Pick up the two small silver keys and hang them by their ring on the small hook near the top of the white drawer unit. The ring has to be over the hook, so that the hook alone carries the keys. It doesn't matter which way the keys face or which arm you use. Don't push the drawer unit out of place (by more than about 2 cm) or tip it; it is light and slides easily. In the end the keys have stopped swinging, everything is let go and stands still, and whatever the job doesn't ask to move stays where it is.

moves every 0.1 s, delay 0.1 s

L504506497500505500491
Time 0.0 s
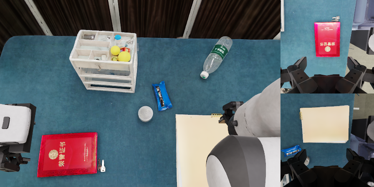C569 R553637270499600499501499400085e558553152 L428638268501600499504499400085e432553150

L509512495500511500491
L521527487500524500484
L532542481501535500491
L541555474501543500484
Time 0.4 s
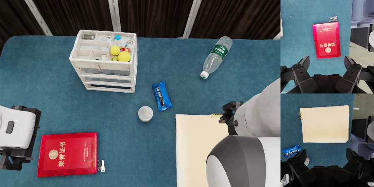C569 R553637270499600499501499400085e558553152 L432643267501600498486499401066e431553150

L544561469501547500491
L544562467501549500484
L543562468502550500491
L541562470502550500485
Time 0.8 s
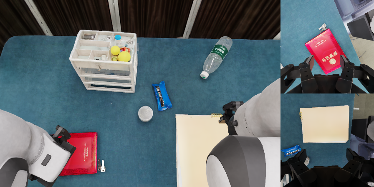C569 R553637270499600499501499400085e558553152 L445660259500600498442499419048e424553151

L539564473502550501491
L534568480501550501490
L531573486499550501500
L523576496498545502500
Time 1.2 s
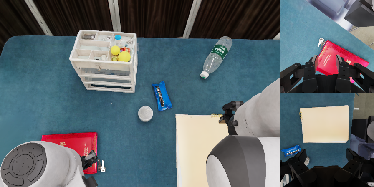C569 R553637270499600499501499400085e558553152 L457677253500600502409501458036e422550162

L516578504498539502500
L507569505497527502500
L501557505496517503500
L499537505497509503500
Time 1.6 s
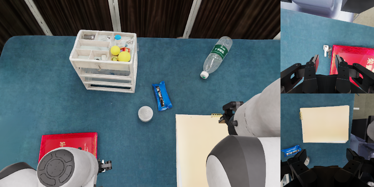C569 R553637270499600499501499400085e558553152 L461695254501600502401501488036e428545185

L501521507498505502500
L502511506499503501500
L502506504
L501504502
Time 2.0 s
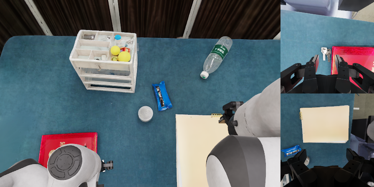C569 R553637270499600499501499400085e558553152 L461699256499600500400499491036e433545195

L501504501
L501504500
L501504500
L500503500
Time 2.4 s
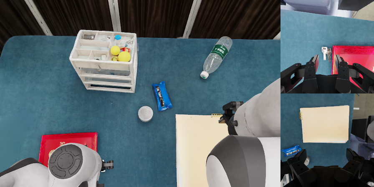C569 R553637270499600499501499400085e558553152 L461700256499600500400499492036e434545196

hold
hold
hold
hold
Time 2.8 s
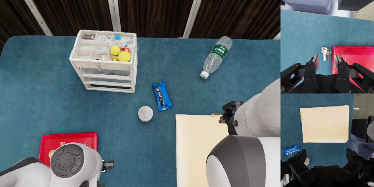C569 R553637270499600499501499400085e558553152 L461701256499600500400499492036e435546197

hold
L501501501500500500493
L502503503500500500493
L503504504500500500495
L503507504
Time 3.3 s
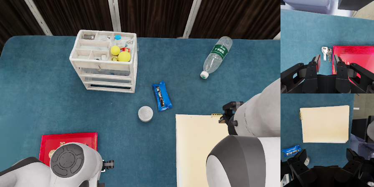C569 R553637270499600499501499400085e558553152 L462701257499600500400499492029e435546198

L504508505
L504508504
L504509505
L504509505
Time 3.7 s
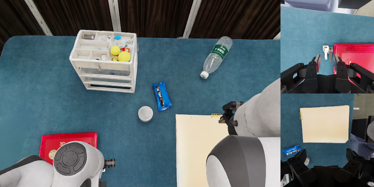C569 R553637270499600499501499400085e558553152 L462702258499600501400499493029e437546201

L504508505
L504509505
L504509505
L504508504
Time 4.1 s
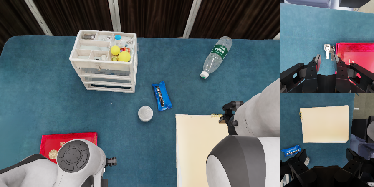C569 R553637270499600499501499400085e558553152 L463704260499600500400499493029e439547204

L503509504
L504510504
L504509503
L504510502
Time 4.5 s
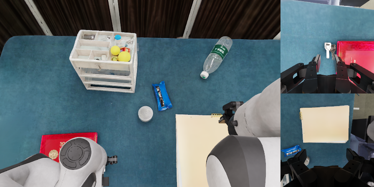C569 R553637270499600499501499400085e558553152 L463707261499600500400499493029e442548208

L504510502
L504509502
L504509501
L503509501
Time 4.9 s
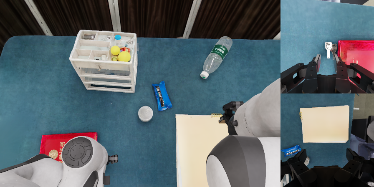C569 R553637270499600499501499400085e558553152 L464709262499600500400499493029e444550211

L502508500
L502508500
L501507500
L500507500
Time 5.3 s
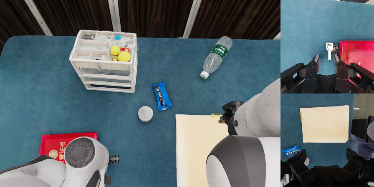C569 R553637270499600499501499400085e558553152 L464711261499600500400499493029e446551213

L500507501
L500507501
L501505501
L501504500
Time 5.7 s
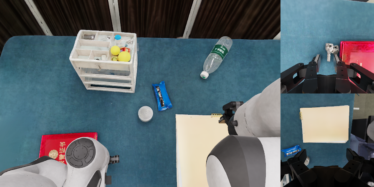C569 R553637270499600499501499400085e558553152 L464712262498600500400499493029e447551215

L500500500500500500500
hold
hold
hold
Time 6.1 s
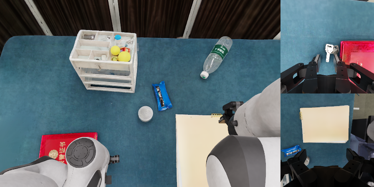C569 R553637270499600499501499400085e558553152 L464712262498600500400499493029e447552215

L502500500
L504500500
L506500500
L508500500
L509501500
L509503500
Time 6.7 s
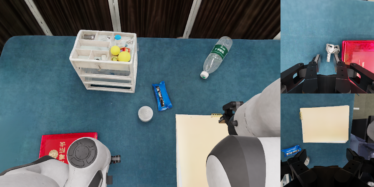C569 R553637270499600499501499400085e558553152 L466712262499600501400499495029e448552215

L507503500
L505505499
L503504499
L503504499
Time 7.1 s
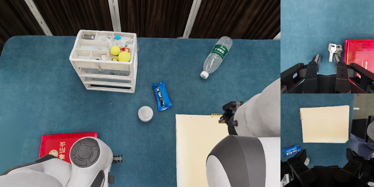C569 R553637270499600499501499400085e558553152 L467713262498600501400498495029e448552215

L500500500500500500500
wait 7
L501499500
L502498500
L504498500
L506498500
L507498500
L507498500
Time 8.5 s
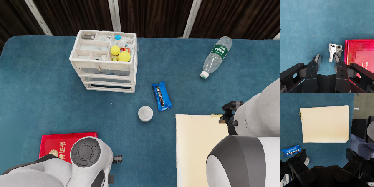C569 R553637270499600499501499400085e558553152 L467713262498600501400498496029e449552215

L504495500
L501492499
L496491498
L494491497
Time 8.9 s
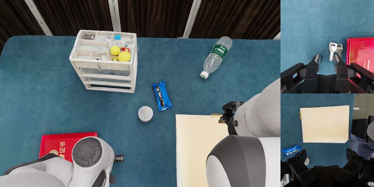C569 R553637270499600499501499400085e558553152 L468712263498600502400498497029e449552215

L493491496
L492492494499498500505
L491493492499499500505
L490494491
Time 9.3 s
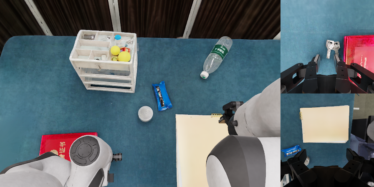C569 R553637270499600499501499400085e558553152 L466712264498600502400498497034e448552215

L492494491
L495493492
L496493494
L497493494
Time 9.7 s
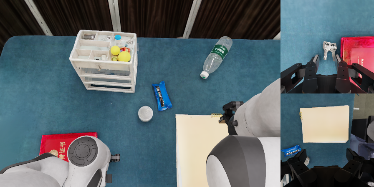C569 R553637270499600499501499400085e558553152 L464712263498600502400498496034e447552215

L497493494
L497493494
L497493495
L498495496
L499496497
L501499498
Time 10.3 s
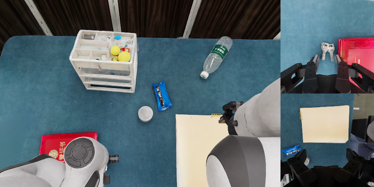C569 R553637270499600499501499400085e558553152 L463710262498600501400498496034e446551213

L502500499
L502502500
L502502500
L501502501
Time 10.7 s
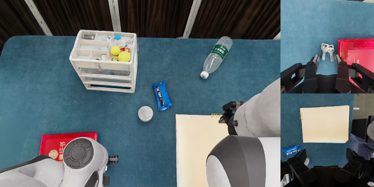C569 R553637270499600499501499400085e558553152 L464710262498600501400498496034e445550212

L501502501
L500502501
L500502501
L500502501
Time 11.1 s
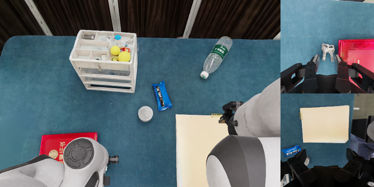C569 R553637270499600499501499400085e558553152 L464710262498600501400498496034e445550212

L500502501
L500502501
L500502501
L500502501
L501501502
L501501502
L501500502
hold
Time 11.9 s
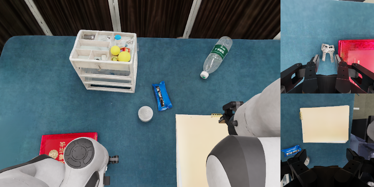C569 R553637270499600499501499400085e558553152 L464710262498600501400498496034e445550212

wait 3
L500502500
L500504500
L500505500
L499506501
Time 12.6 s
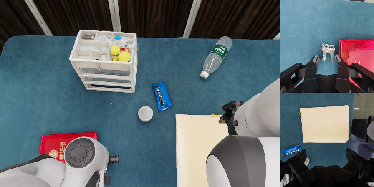C569 R553637270499600499501499400085e558553152 L464711262498600500400498496034e446551213

L498505502
L498504502
L498504502
L498504502
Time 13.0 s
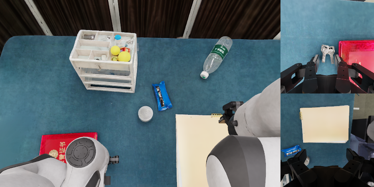C569 R553637270499600499501499400085e558553152 L464712261498600500400498496034e446551214

L500500500500500500500
hold
L500499500
hold
L501498500
L502498501
L502498501
L503499501
L503500501
L503501500
L502501500
hold
L500501499
L498501499
L497501499
L497501499
L497502499
L497504499
L497505499
L497506499
L497507499
L497508499
L497508499
L497508499
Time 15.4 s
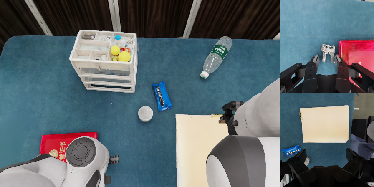C569 R553637270499600499501499400085e558553152 L464712262498600500400498496034e446551214

L500500500
hold
L500499500
L500498499
L500497499
L500496499
L500496499
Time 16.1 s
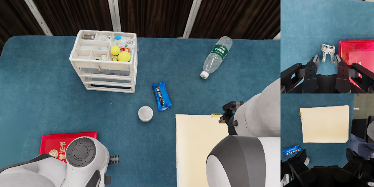C569 R553637270499600499501499400085e558553152 L464712262498600500400498496034e446551214

L499494499
L498492499
L496492499
L494493499
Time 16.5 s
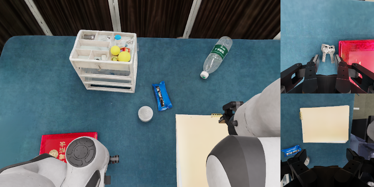C569 R553637270499600499501499400085e558553152 L463712262498600500400498496034e446551214

L493493498
L493493497
L494493497
L495493496
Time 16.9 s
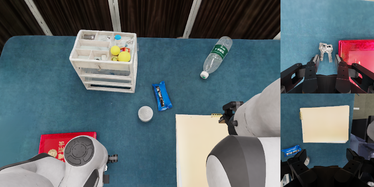C569 R553637270499600499501499400085e558553152 L462712262497600500400497495034e446551214

L499493496
L503493496
L503493496
L503493496
L503493496
L503493497
L502494497
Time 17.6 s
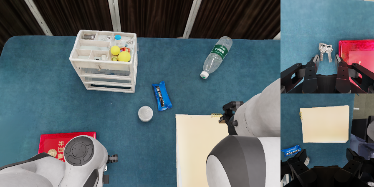C569 R553637270499600499501499400085e558553152 L463711262497600500400497496034e446551214

L501495497
L499497497
L498499497
L498500498
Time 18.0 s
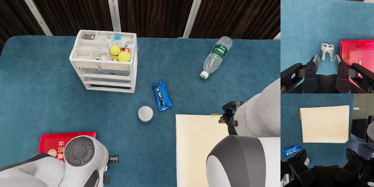C569 R553637270499600499501499400085e558553152 L463710262498600500400498496034e445550212

hold
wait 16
L501503503
L502506505
L502508504
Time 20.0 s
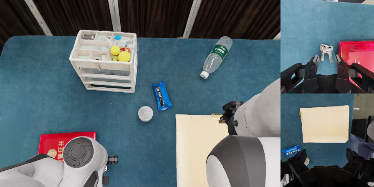C569 R553637270499600499501499400085e558553152 L463710262498600500400498496034e445550212

L501510503
L500512502
L500512502
L499512502
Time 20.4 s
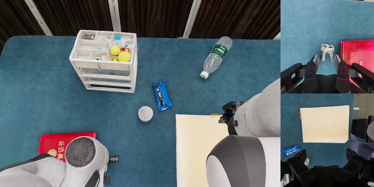C569 R553637270499600499501499400085e558553152 L464712262497600500400497497034e446551214

L499511502
L499510502
L499509502
L500500500
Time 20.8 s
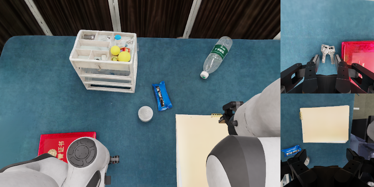C569 R553637270499600499501499400085e558553152 L464713262497600500400497496034e447552216

hold
hold
hold
L500500500500500500466
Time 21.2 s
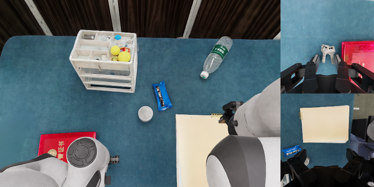C569 R553637270499600499501499400085e558553152 L464713262497600500400497496034e447552215

L500500500500500500466
L499500500500500500469
L496501500500499500478
L495501499499499500487
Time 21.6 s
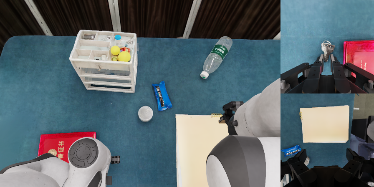C569 R553637270499600499501499400085e558553152 L465713262498600501400498497010e447552215

L495501499499499500490
L496501499499499500490
L496501499499500500490
L497501498
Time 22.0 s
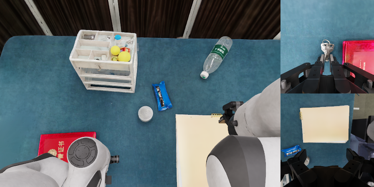C569 R553637270499600499501499400085e558553152 L464713262498600501400498496010e447552215

L498501498
L499501498
L500501497
L501501497
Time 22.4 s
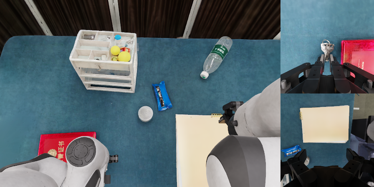C569 R553637270499600499501499400085e558553152 L463713262498600501400498496010e447552215

L501501497
L501501497
L501501497
L501501497
L501501497
L501501497
L501501497
L501501497
L501498497
L501495497
L501485497
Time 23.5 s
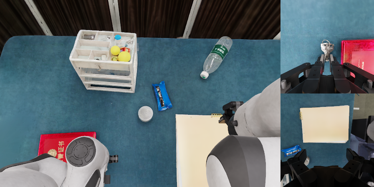C569 R553637270499600499501499400085e558553152 L463713262498600500400498497010e446551215

L501475498
L499460505
L497448512503499499490
L497447515504499499490
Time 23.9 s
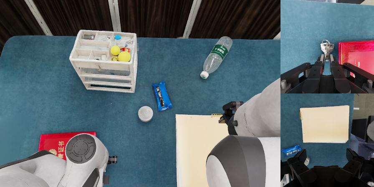C569 R553637270499600499501499400085e558553152 L462708262496600497400496498010e443549209

L497451515504498499490
L498465511504498499490
L498477508503499499490
L498487505503499500490
